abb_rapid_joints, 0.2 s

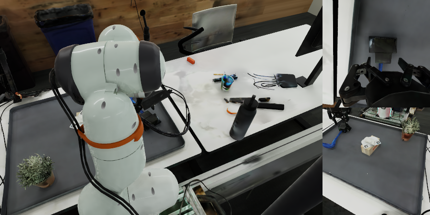R joints -11 13 -12 -135 5 149 -41, 471 -198 64, -1 -1 -100, -23 97 0, 88. Camera -210 -4 880, 62 -26 -74, -39 -92 -1
MoveAbsJ [-10.5,12.6,-12.0,-135.1,5.1,149.0,-40.9], vmax, fine, tool0;
g_MoveTo 87.7;

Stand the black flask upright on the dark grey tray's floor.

MoveAbsJ [-10.4,5.6,-14.9,-133.7,-3.2,138.8,-39.9], vmax, fine, tool0;
g_MoveTo 88.0;
